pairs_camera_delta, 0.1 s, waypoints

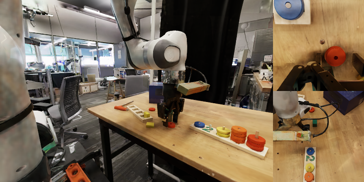R 143 132 516, 2 98 20, -81 13 -57, 54. Camera 254, -2 -98 -21

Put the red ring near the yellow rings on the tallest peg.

rotation rx=+0.1 ry=+0.8 rz=+0.2 grip=-40
